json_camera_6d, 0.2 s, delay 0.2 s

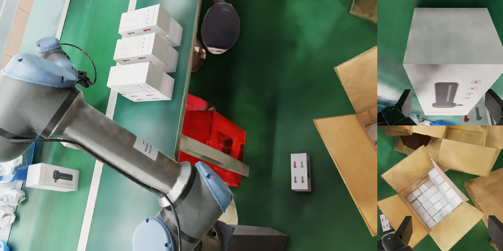R 385 -2 294, 61 -19 77, 79 20 -58, 88. L -431 -15 1230, 4 77 63, 69 44 -58, 88. Camera 1584, -51 -27 -81
{"right": {"position": [0.385, -0.002, 0.294], "rotation": [0.049, -0.961, -0.272, 0.789, 0.205, -0.580], "gripper": 0.088}, "left": {"position": [-0.431, -0.015, 1.230], "rotation": [0.723, -0.457, 0.518, 0.689, 0.440, -0.576], "gripper": 0.088}}

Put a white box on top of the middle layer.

{"right": {"position": [0.385, -0.002, 0.294], "rotation": [0.049, -0.961, -0.272, 0.789, 0.205, -0.580], "gripper": 0.088}, "left": {"position": [-0.430, -0.007, 1.238], "rotation": [0.726, -0.456, 0.516, 0.687, 0.441, -0.577], "gripper": 0.088}}
